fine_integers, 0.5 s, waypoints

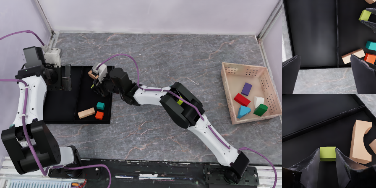R 372 276 45, 36 90 -26, 93 -38 -4, 26. L 300 384 160, 56 0 -83, 0 -100 0, 83. Camera -184 24 955, 50 3 -87, 4 -100 -1
37190,27625,4547,-17250,-11259,-12834,2594,30002,38395,15969,29976,-10,9258,8323

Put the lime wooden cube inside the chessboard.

38149,28780,4236,-16800,-11164,-13723,0,30022,38402,15981,29975,-10,9261,8399
